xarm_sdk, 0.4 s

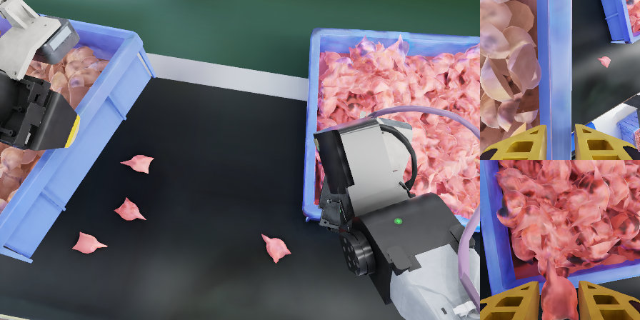R 310 -113 121, 50 -6 -87, -6 -100 4, 23. L 287 224 234, 18 -46 -87, -28 -87 40, 14. Camera 57 -9 800, 37 7 -93, 18 -98 0
right.set_servo_cartesian([310.4, -113.3, 120.9, 177.6, -30.0, -2.5])
right.set_gripper_position(211)
left.set_servo_cartesian([286.9, 224.1, 233.7, 155.1, -16.4, -10.2])
left.set_gripper_position(131)

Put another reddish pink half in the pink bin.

right.set_servo_cartesian([371.7, -142.4, 119.3, 179.7, -33.9, -0.8])
right.set_gripper_position(178)
left.set_servo_cartesian([287.7, 222.0, 234.6, 154.2, -16.8, -10.1])
left.set_gripper_position(0)
